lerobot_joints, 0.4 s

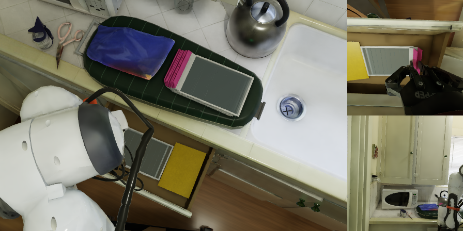R joints 26 34 -1 -147 -1 181 41, 367 168 -117, -1 -1 -100, 27 96 -1, 25. Camera 171 -82 997, 28 3 -96, 12 -99 0
{"j1.pos": 25.7, "j2.pos": 34.1, "j3.pos": -1.0, "j4.pos": -147.2, "j5.pos": -1.0, "j6.pos": 181.2, "j7.pos": 41.3, "grip.pos": 29}

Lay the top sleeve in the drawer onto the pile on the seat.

{"j1.pos": 25.6, "j2.pos": 38.5, "j3.pos": -0.9, "j4.pos": -144.5, "j5.pos": -1.1, "j6.pos": 183.6, "j7.pos": 41.2, "grip.pos": 28}
